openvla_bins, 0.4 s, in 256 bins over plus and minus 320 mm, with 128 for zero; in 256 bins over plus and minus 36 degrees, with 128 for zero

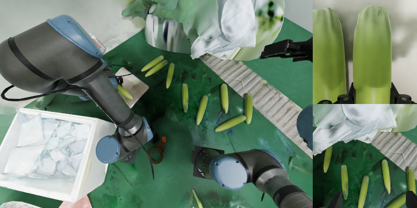R 373 -145 363, 12 -19 97, 99 13 -10, 88. L -308 -132 982, 7 30 95, 64 -75 19, 45. Camera 1003, -8 -30 -95

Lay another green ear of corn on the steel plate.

128 128 128 128 128 128 255 128 128 130 128 128 129 169
